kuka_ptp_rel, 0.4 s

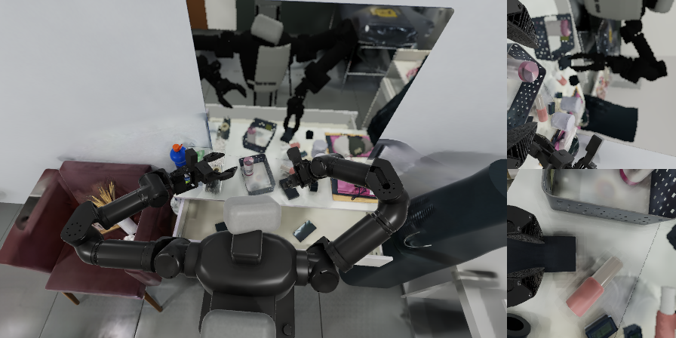R joints 37 -137 -35 -117 -145 34 -27, 442 -168 36, 31 15 -94, 43 -90 0, 33. L joints 49 89 51 -141 97 11 3, 445 102 214, 64 -74 -21, -73 -67 14, 92. Camera -194 -28 1129, 55 3 -84, 7 -100 1

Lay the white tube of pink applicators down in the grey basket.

R: GRIP(32.3)
L: PTP_REL {A1 -5.79, A2 19.08, A3 -21.93, A4 6.55, A5 -1.91, A6 -20.75, A7 1.63}
